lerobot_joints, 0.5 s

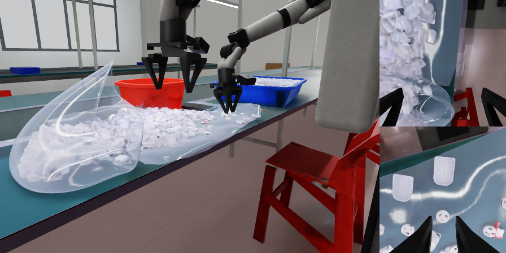R joints -47 48 -68 -98 -35 -33 -67, 344 -125 34, -18 5 -98, 26 97 0, 26. L joints -55 74 -75 -142 -7 59 -58, 299 190 145, 0 2 -100, -100 -2 0, 89. Camera -100 601 213, 62 -73 -27, -76 -65 0
{"right_j1.pos": -47.1, "right_j2.pos": 48.3, "right_j3.pos": -68.4, "right_j4.pos": -97.5, "right_j5.pos": -35.3, "right_j6.pos": -33.2, "right_j7.pos": -67.0, "right_grip.pos": 29, "left_j1.pos": -54.6, "left_j2.pos": 74.2, "left_j3.pos": -74.8, "left_j4.pos": -142.2, "left_j5.pos": -6.8, "left_j6.pos": 59.0, "left_j7.pos": -57.9, "left_grip.pos": 99}

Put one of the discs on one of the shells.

{"right_j1.pos": -46.4, "right_j2.pos": 47.6, "right_j3.pos": -68.1, "right_j4.pos": -96.1, "right_j5.pos": -36.6, "right_j6.pos": -33.8, "right_j7.pos": -66.1, "right_grip.pos": 28, "left_j1.pos": -54.6, "left_j2.pos": 74.2, "left_j3.pos": -74.8, "left_j4.pos": -142.2, "left_j5.pos": -6.8, "left_j6.pos": 59.0, "left_j7.pos": -57.9, "left_grip.pos": 99}
